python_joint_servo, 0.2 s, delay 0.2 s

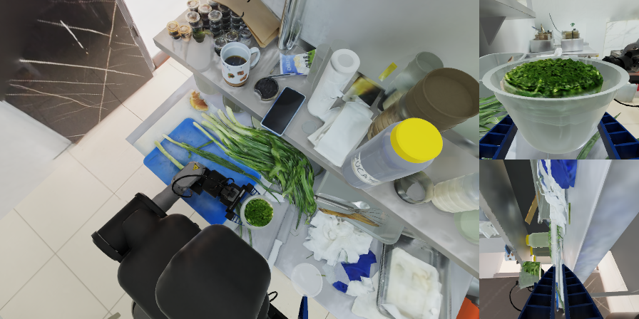R joints 42 -51 20 -74 -9 -82 15, 120 -331 27, 87 50 -4, -3 -2 -100, 8. L joints 6 17 -3 -116 -82 -78 -9, 241 -9 115, 6 -100 -7, -100 -6 0, 90. Camera 139 -13 1014, 24 19 -95, 63 -78 0
right.servo_j([0.738, -0.895, 0.350, -1.294, -0.163, -1.424, 0.265])
right.gripper.move(0.008)
left.servo_j([0.102, 0.296, -0.056, -2.019, -1.425, -1.358, -0.163])
left.gripper.move(0.090)

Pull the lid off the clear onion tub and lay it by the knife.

right.servo_j([0.705, -0.876, 0.363, -1.253, -0.154, -1.436, 0.269])
right.gripper.move(0.000)
left.gripper.move(0.050)
